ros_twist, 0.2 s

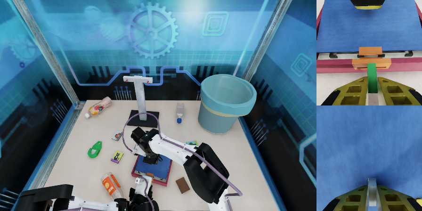R 306 -25 57, 20 -6 -98, 95 -25 21, 8. L 180 7 37, 80 -20 -57, -25 -97 -1, 10. Camera -42 -63 807, 69 3 -72, 2 -100 -1

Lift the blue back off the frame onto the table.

right_twist: {linear: {x: -0.010, y: -0.004, z: 0.021}, angular: {x: 0.03, y: 0.03, z: 0.00}}
right_gripper: {position: 0.000}
left_twist: {linear: {x: 0.000, y: 0.000, z: 0.000}, angular: {x: 0.00, y: 0.00, z: 0.00}}
left_gripper: {position: 0.000}
